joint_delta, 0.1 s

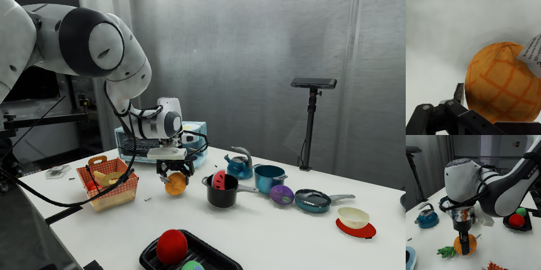R joints 6 40 16 -98 -16 137 2, 630 238 39, 1 0 -100, -49 87 -1, 88. Camera 116 -404 468, 70 66 -27, 67 -74 -5

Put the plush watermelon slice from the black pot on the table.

R484442522498516443488501
